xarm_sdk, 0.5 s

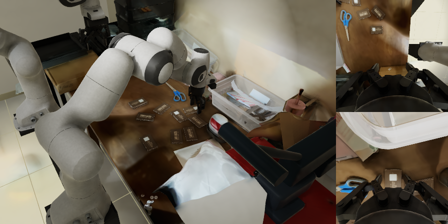R 662 -81 11, -1 0 -100, -19 -98 0, 70. L 324 303 295, -3 0 -100, -100 -1 3, 85. Camera -43 -869 886, 42 63 -65, 83 -56 0
right.set_servo_cartesian([661.7, -81.1, 11.2, -180.0, 0.5, -11.0])
right.set_gripper_position(695)
left.set_servo_cartesian([324.2, 302.8, 295.1, 178.1, -0.2, -89.2])
left.set_gripper_position(849)

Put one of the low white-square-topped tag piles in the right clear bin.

right.set_servo_cartesian([661.3, -81.4, 9.8, -180.3, 0.6, -10.7])
right.set_gripper_position(64)
